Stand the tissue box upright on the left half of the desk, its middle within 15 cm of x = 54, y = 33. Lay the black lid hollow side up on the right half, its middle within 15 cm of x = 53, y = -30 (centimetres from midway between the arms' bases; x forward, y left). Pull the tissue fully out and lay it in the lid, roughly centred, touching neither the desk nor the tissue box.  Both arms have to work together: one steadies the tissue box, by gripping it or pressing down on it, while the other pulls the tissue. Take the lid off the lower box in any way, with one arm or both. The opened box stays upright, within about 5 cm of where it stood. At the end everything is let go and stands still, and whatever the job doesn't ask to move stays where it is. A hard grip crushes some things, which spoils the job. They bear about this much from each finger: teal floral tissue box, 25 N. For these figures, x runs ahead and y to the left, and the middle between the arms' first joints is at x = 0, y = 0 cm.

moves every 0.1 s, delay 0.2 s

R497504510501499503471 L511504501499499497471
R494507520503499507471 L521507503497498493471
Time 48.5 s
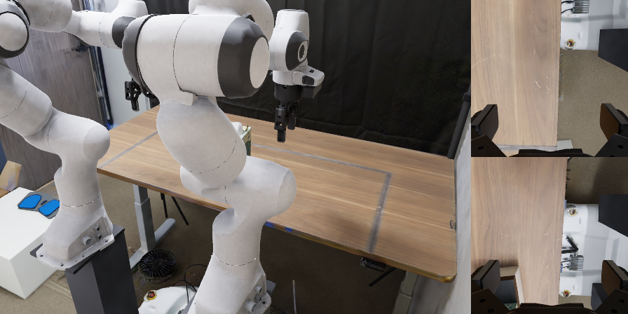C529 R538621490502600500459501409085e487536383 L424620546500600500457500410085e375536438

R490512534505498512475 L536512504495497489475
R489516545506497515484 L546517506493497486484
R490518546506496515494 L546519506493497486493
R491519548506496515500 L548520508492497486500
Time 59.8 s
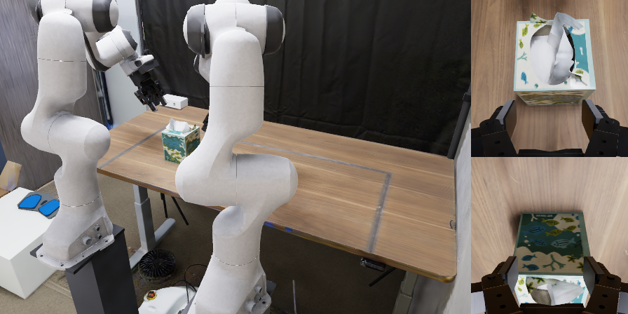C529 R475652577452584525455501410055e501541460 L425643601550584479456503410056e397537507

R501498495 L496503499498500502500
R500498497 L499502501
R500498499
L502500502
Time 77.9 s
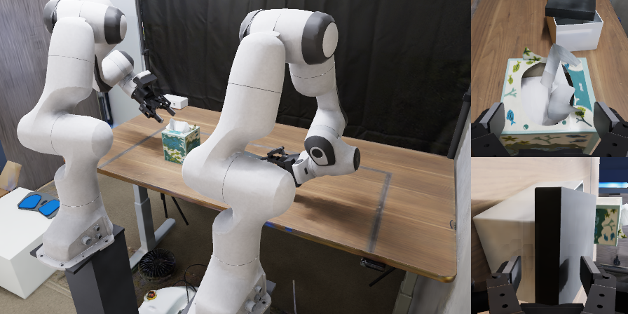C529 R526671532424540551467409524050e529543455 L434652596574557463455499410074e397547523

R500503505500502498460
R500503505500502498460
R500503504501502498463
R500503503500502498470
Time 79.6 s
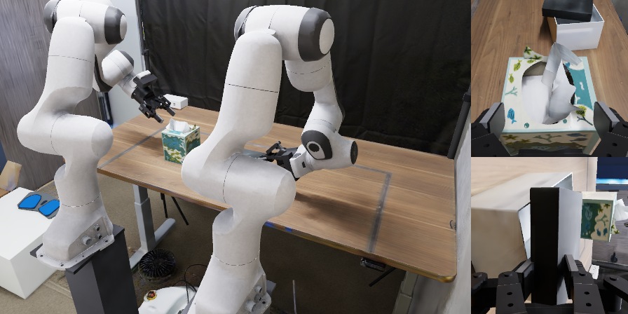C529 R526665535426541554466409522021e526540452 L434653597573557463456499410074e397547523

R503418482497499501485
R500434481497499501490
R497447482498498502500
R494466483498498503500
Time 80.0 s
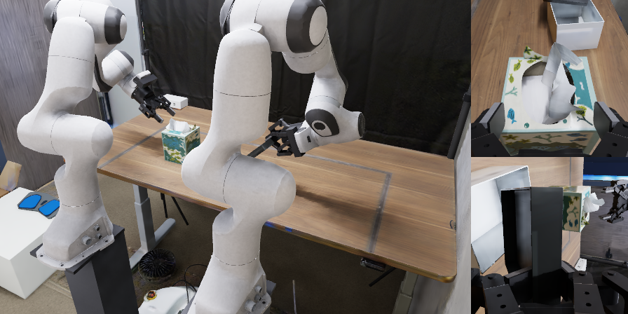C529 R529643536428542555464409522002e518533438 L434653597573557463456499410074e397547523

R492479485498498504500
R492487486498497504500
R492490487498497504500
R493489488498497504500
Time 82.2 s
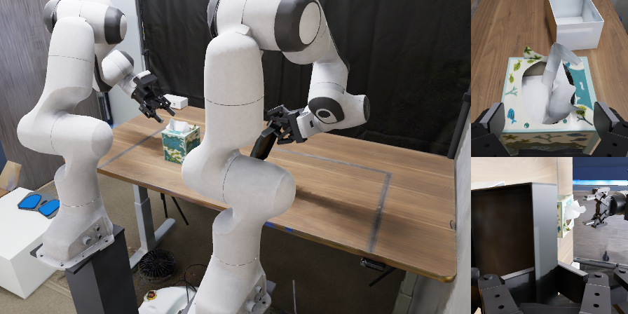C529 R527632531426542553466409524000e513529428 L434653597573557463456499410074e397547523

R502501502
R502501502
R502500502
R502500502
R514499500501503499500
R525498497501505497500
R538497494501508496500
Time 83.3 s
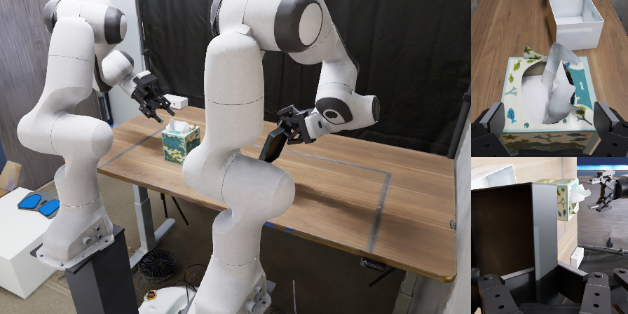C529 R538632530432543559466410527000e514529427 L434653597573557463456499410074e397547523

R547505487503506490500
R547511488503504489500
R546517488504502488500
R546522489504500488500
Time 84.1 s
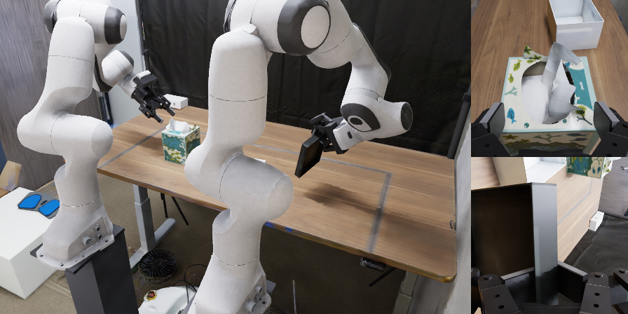C529 R566637524448550569452416525000e520531429 L434653597573557463456499410074e397547523

R530518495503498490500
R521512497514486477500
R512507499524475462500
R506503500530467453500
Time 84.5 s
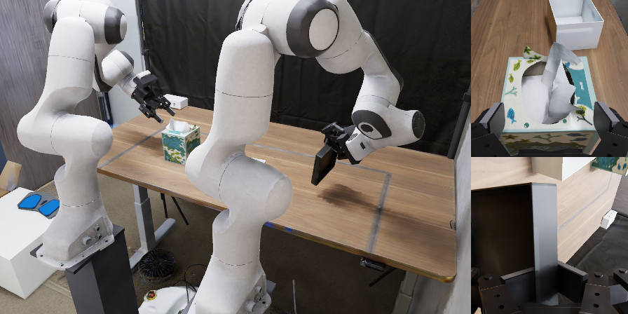C529 R576643522452552570442421519000e525533434 L434653597573557463456499410074e397547523

R503500500525473462500
R502499500527471460500
R502499500530468455500
R502499500533464450500
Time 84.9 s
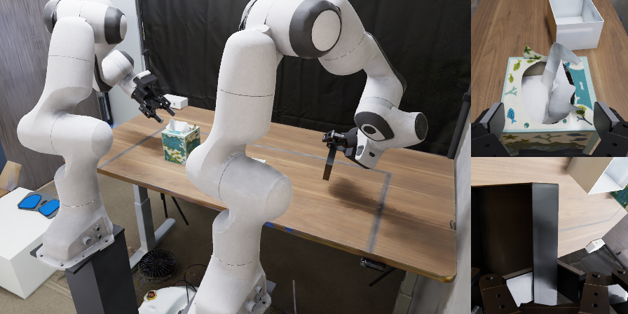C529 R578644522453553571416449482000e527534435 L434653597573557463456499410074e397547523

R501500500525472462500
R501500500527471460500
R500500500530467455500
R500500500533463450500
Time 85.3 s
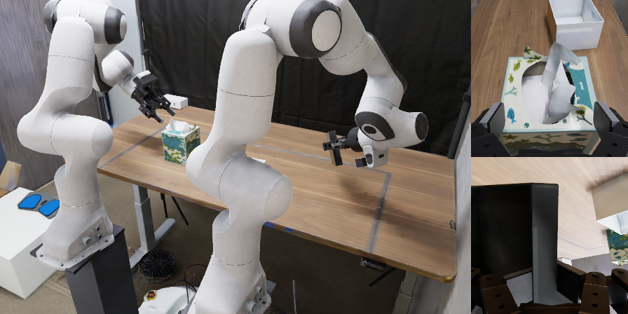C529 R578644522453552571416497446000e527534435 L434653597573557463456499410074e397547523

R500500500526472461500
R500500500527470459500
R501500500530467454500
R501500500533464450500
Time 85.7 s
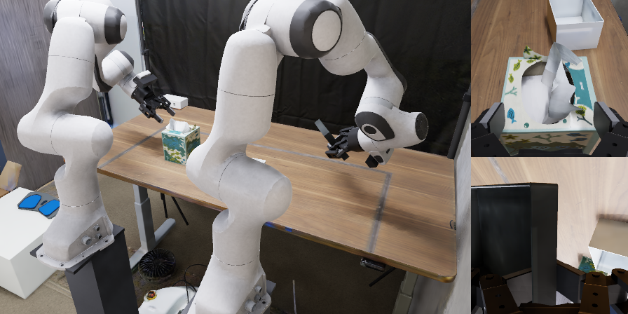C529 R578644522452552571446546430000e527534435 L434653597573557463456499410074e397547523

R501500499525472461500
R501509499514481473500
R501518499504488482500
R500533499497490483500
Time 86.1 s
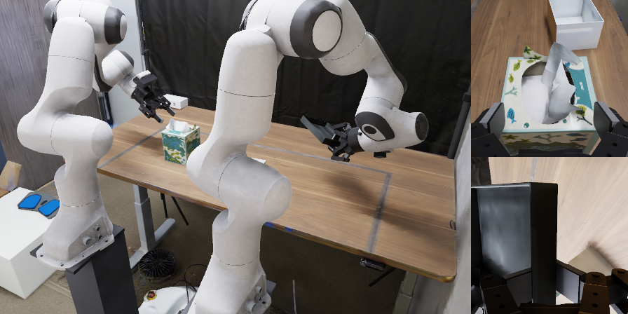C529 R578644522452552571493579438000e527534435 L434653597573557463456499410074e397547523

R499544499493490482500
R499537500493492486500
R498540500492492486500
R499542499491491484500
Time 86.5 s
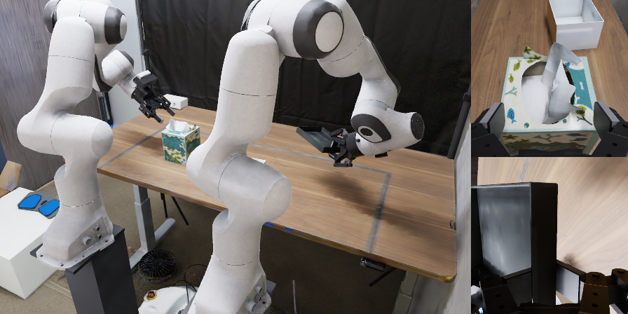C529 R578652522455560566512578438000e528535437 L434653597573557463456499410074e397547523

R500535499492492486500
R500538499492492485500
R500542499491491484500
R501535498492493486500
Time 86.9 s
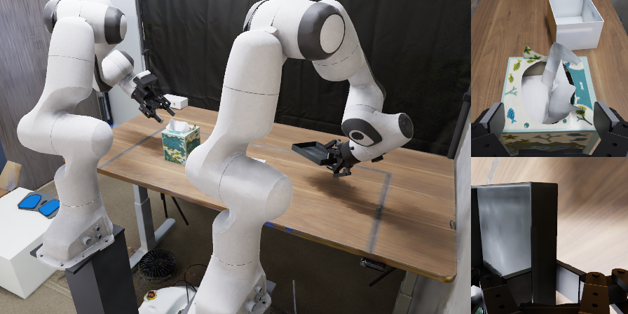C529 R578663522459570559526571434000e530537442 L434653597573557463456499410074e397547523

R500537498492492486500
R501539498492492486500
R502536498493493488500
R501533499495495491500
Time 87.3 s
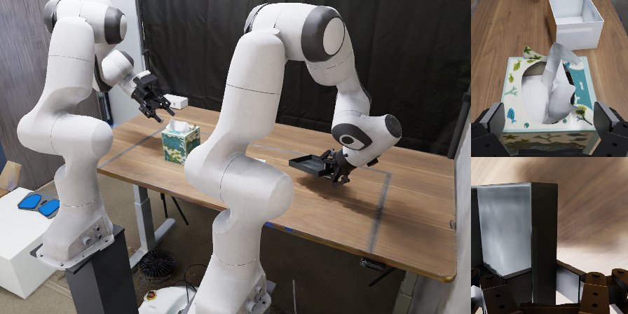C529 R578676522466580550540560431000e531540448 L434653597573557463456499410074e397547523

R502529500497496494500
R504525500499498496500
R505517501500499497540
R505510502500500497540
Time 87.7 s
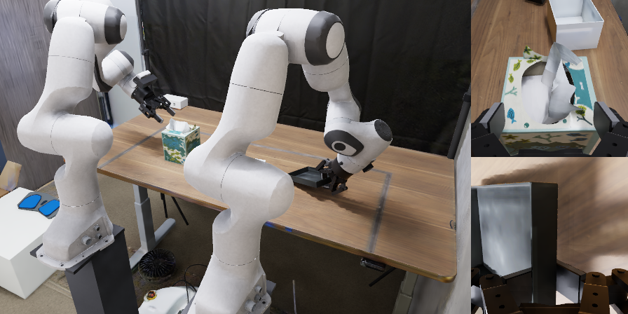C529 R577684521468583545546555430000e532543452 L434653597573557463456499410074e397547523

R504504502500500497540
R504501502500500497533
R503499502500500498524
R502500501500500498515
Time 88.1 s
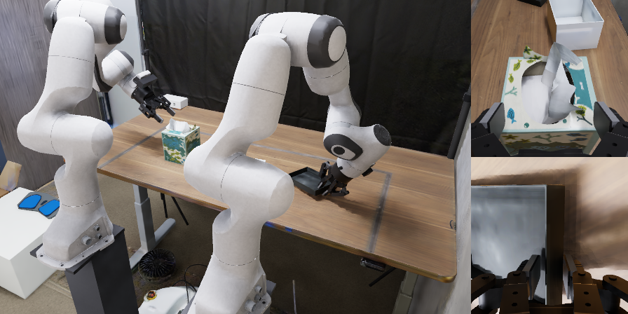C529 R578687521468584545546555430027e534545454 L434653597573557463456499410074e397547523

R501500501500500498506
hold
hold
hold
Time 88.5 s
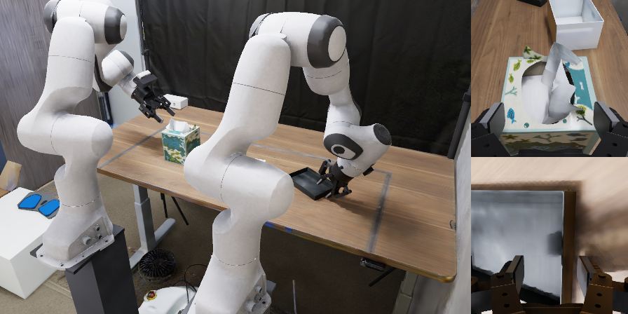C529 R579687522470584545547554430046e534545455 L434653597573557463456499410074e397547523

hold
R499500498
R500500497
R500500497
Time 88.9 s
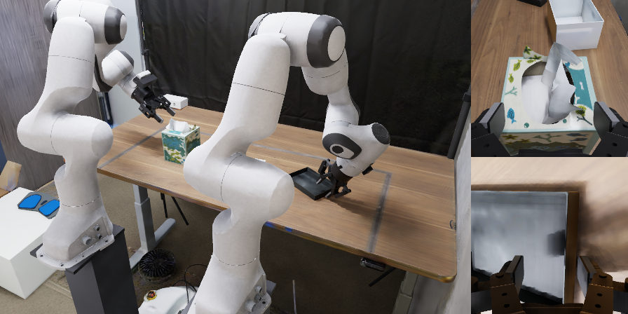C529 R578687522470584545548554430046e533545455 L434653597573557463456499410074e397547523

R504500492503500502500
R507498487506500504500
R511497481510500507500
R514495477512499510500
R515493476514499511500
R515491478514499510500
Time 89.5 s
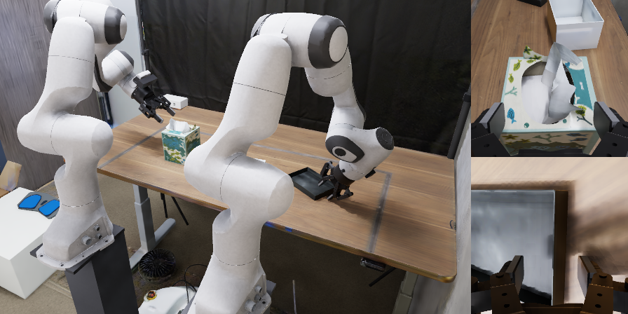C529 R580687518468581549546559433046e536545453 L434653597573557463456499410074e397547523

R510476488508499506506
R505463497502499502506
R499443506495499498500
R493426509490499495500
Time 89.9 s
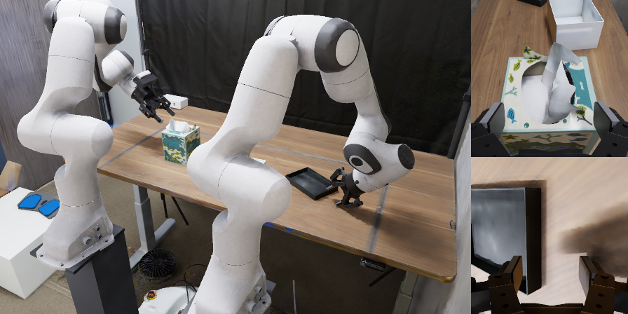C529 R585686511464575556542566438050e539545449 L434653597573557463456499410074e397547523

R491418508487500493500
R489418504487501492500
R489434498489501493500
R490451493491502495500
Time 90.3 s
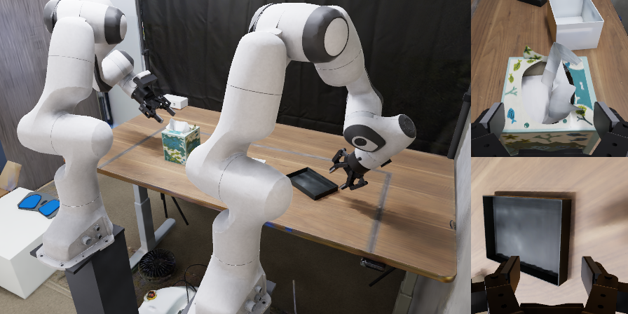C529 R586666516468582547548557433052e530537442 L434653597573557463456499410074e397547523

R493473489493502497500
R496489487495502499500
R497498488496502500500
R498501490496502500500
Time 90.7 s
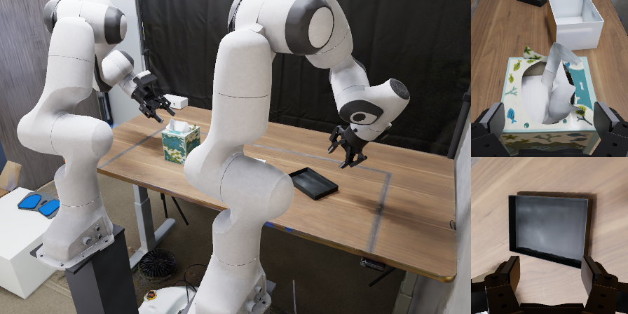C529 R584654517472586544550552431052e522532435 L434653597573557463456499410074e397547523

R499500491497501500500
R499498493497501500500
R499497495
R499496497
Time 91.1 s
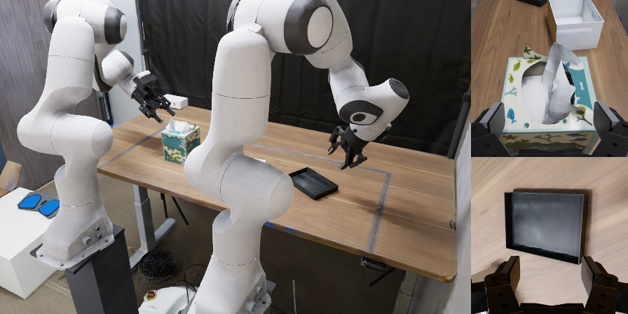C529 R583654515472586542550550429052e521532434 L434653597573557463456499410074e397547523

R498497498
R499498499
hold
hold
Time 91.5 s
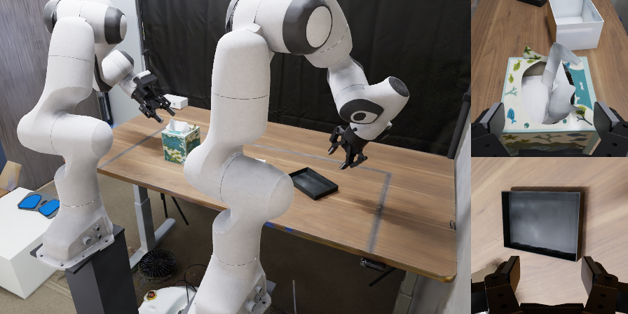C529 R583653514473587541549549428052e521532433 L434653597573557463456499410074e397547523

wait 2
R489497506499502500500
R479493512498504500500
R467488518497507500500
R460484522496508500500
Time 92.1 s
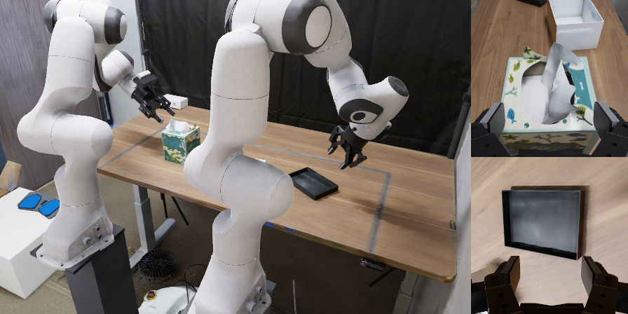C529 R582653515473587541548549427052e519531432 L434653597573557463456499410074e397547523

R456482523496509500500
R456481522496509500500
R457482520496509500500
R459483519496509499500
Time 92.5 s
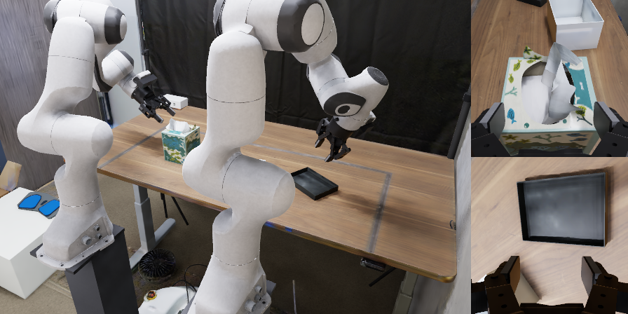C529 R571649521474589539542546422052e515530429 L434653597573557463456499410074e397547523

R471488513497507499500
R471490514497507499500
R469491515497508500500
R465490518496509500500
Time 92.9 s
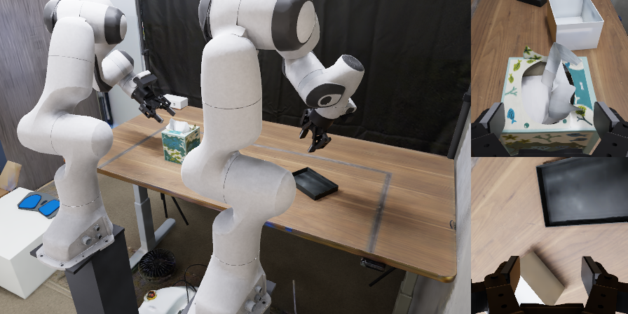C529 R559644527477590537536543417052e510529425 L434653597573557463456499410074e397547523

R472492515497507500500
R469492517497507499500
R468493517497508499500
R463493520497510500500
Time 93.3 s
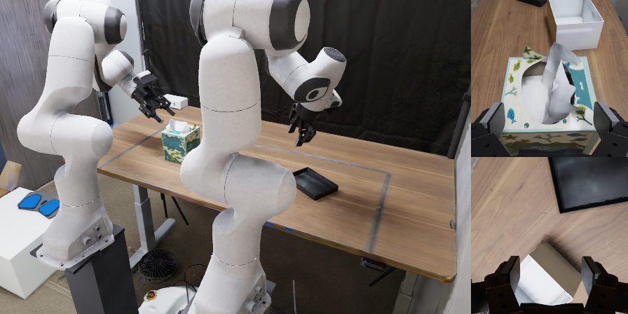C529 R550642532479591535530540413052e507528424 L434653597573557463456499410074e397547523

R471495516498507500500
R470496517497507500500
R469497517496508500500
R464497521496510500500
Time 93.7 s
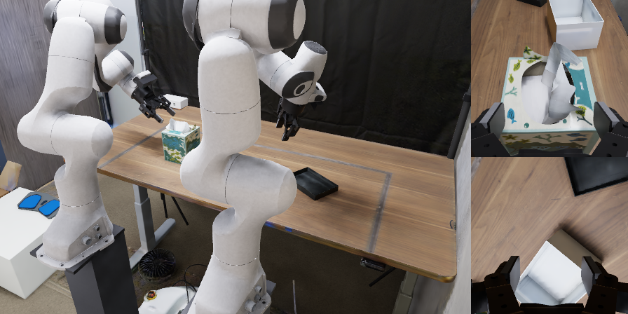C529 R538639538482592534523537410052e504528423 L434653597573557463456499410074e397547523

R471497519497507500500
R469497522498507500500
R469498524497508500500
R465499527496509500500
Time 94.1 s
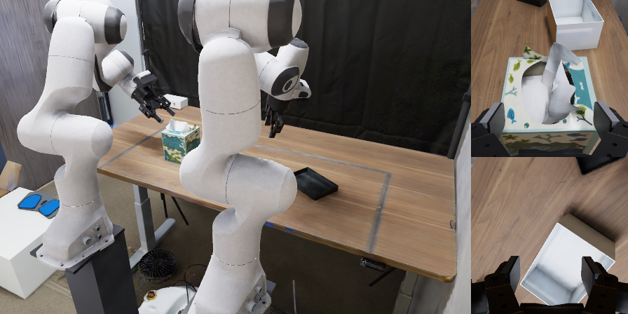C529 R529639541484594531516534407052e503528423 L434653597573557463456499410074e397547523

R472500524497507500500
R470502527497507501500
R469504529497508502500
R464506532496509502500
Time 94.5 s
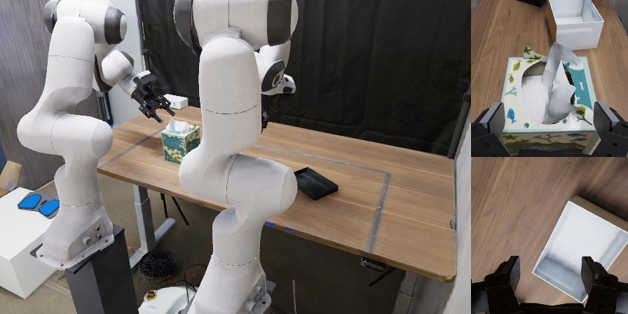C529 R519637545487595529510531405052e501528425 L434653597573557463456499410074e397547523

R471506528497507502500
R469506529496507502500
R467506530496508502500
R463506533495509502500
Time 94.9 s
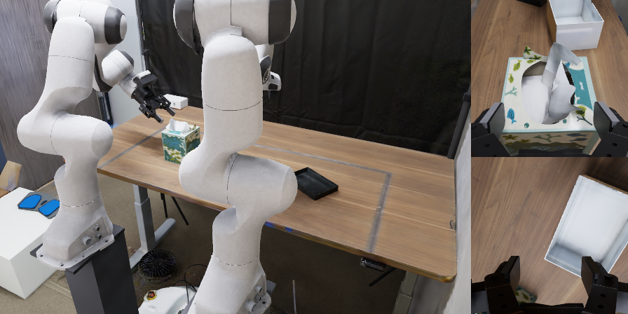C529 R509637550489596527502528404052e501529428 L434653597573557463456499410074e397547523

R469506528496507502500
R467506528495507502500
R466506527494508503500
R461506529493509503500
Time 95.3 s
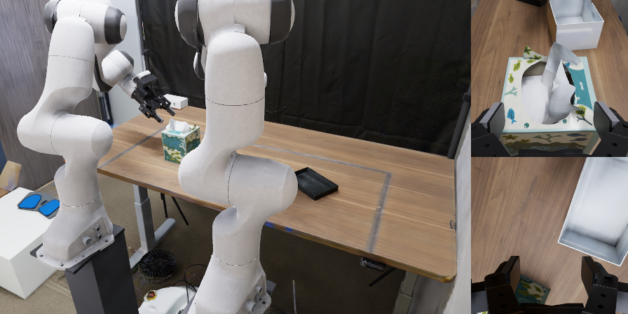C529 R500637556491596526495526404052e501530433 L434653597573557463456499410074e397547523

R469505525494507503500
R467506526494507503500
R466506527494508503500
R461506529493509503500
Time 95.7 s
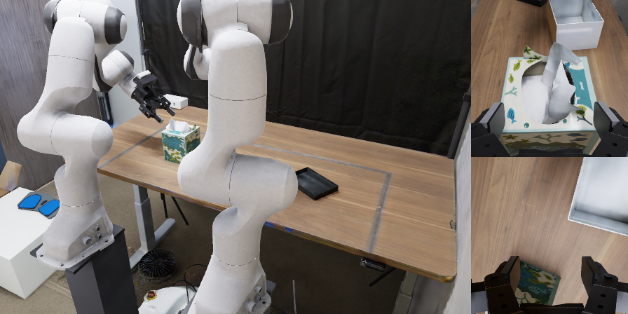C529 R489637562492597524488523403052e501531439 L434653597573557463456499410074e397547523

R469506524494507502500
R467506525493507502500
R466507527493508502500
R461507530492509503500
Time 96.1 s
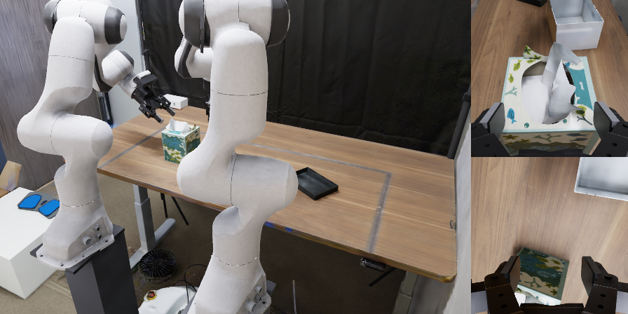C529 R479637567493597522480520404052e501533445 L434653597573557463456499410074e397547523

R469507526494507503500
R467508526493507502500
R467509527493508502500
R462509529493509502500
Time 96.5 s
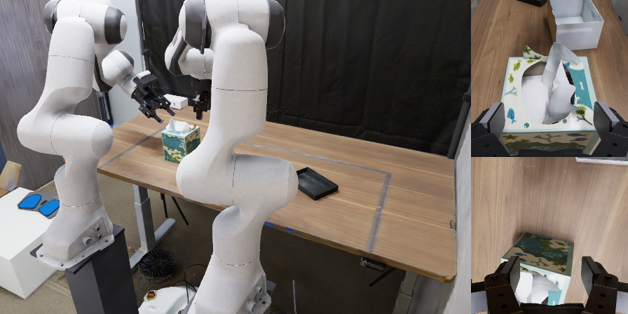C529 R469637573493598518474516405052e500537453 L434653597573557463456499410074e397547523

R470509526494507502500
R472510525494507502500
R477511524494507502500
R479510523494507501500
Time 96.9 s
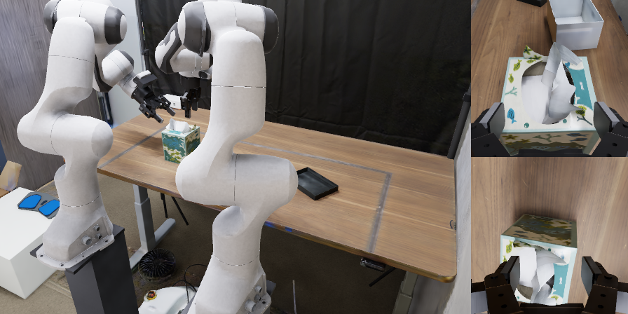C529 R458638578493599515467512406052e498541460 L434653597573557463456499410074e397547523

R481510521494506501500
R484509519495505501500
R489508516496504501500
R493508514496504500500
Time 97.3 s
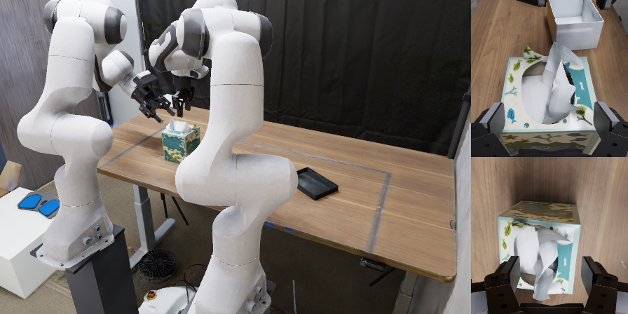C529 R451639582493599513462509408052e496545465 L434653597573557463456499410074e397547523

R495507512496504500500
R495507511496503500500
R495507511496503501500
R495507511496503501500
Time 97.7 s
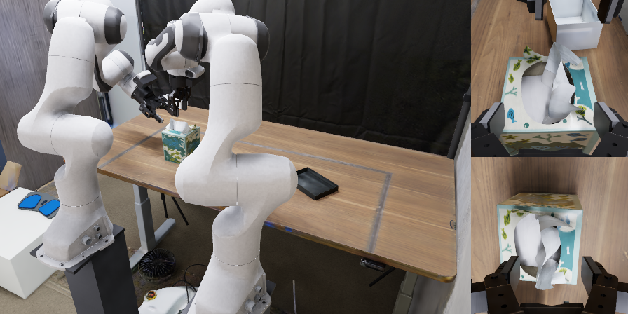C529 R448640584493599512459508409052e494548469 L434653597573557463456499410074e397547523

R496508510496503500500
R498507509496502500500
R500507507497502500500
R502506506497502500500
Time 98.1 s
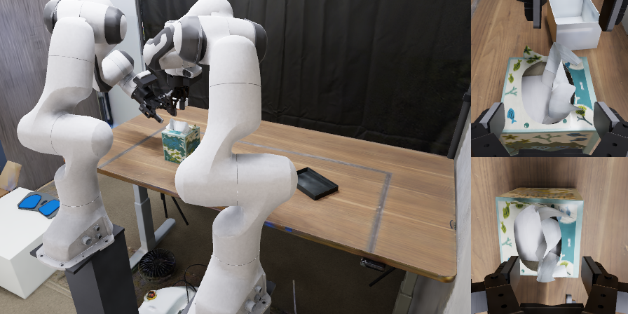C529 R445640586493599511458507410052e493550471 L434653597573557463456499410074e397547523

R503506505497502500500
R504506505497501500500
R504506504497501500500
R503506504
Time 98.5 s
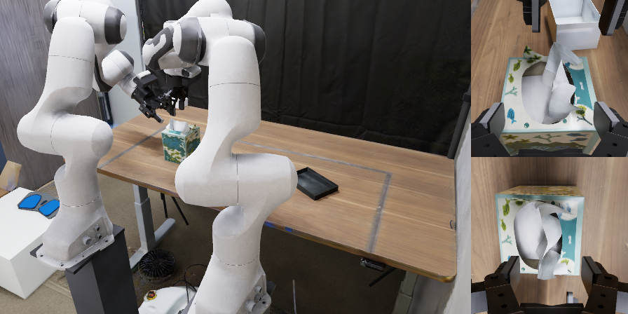C529 R445640586494599510457506410052e493551472 L434653597573557463456499410074e397547523

R502504504
R500502502
hold
hold
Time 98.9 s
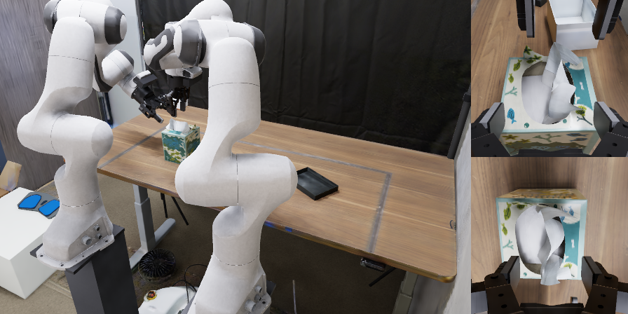C529 R446642587494599508456505410052e493552473 L434653597573557463456499410074e397547523

R499498498
R499499498
R499499498
R499499498
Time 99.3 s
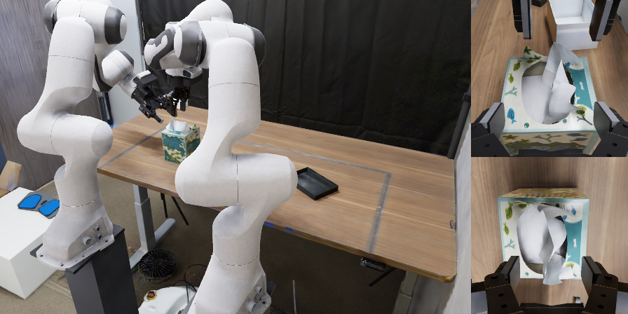C529 R445642588493599508456505410052e493553474 L434653597573557463456499410074e397547523

R499499498
R500499498
R500499498
R501499498
R501499498
R501499498
R501499498
R501499498
R501499498
R501500498
R501500498
R501501498
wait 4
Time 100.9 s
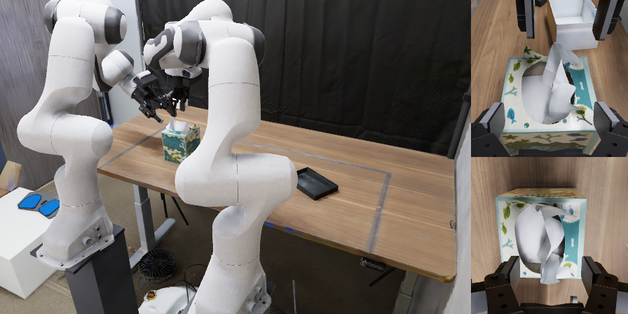C529 R446642587494599508456504410052e493552473 L434653597573557463456499410074e397547523

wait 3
R499509501 L504506498
R498518501 L509512496501499501500
R497526502 L513517494
R497531505 L516521493
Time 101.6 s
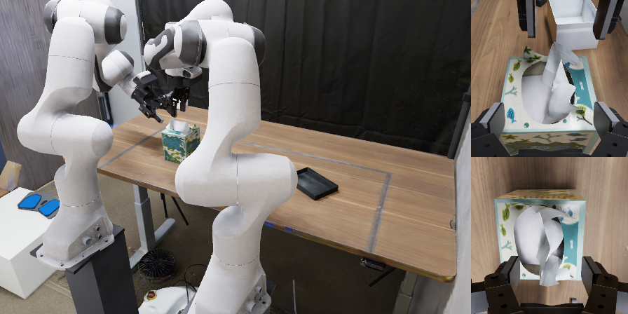C529 R446643586494600507456504410052e493553473 L434653596573557463456499410074e397548523

R496533508 L515522495
R497532510 L512521497503498500500
R497530511 L508518499503497500500
R497527512 L506516500503497499500
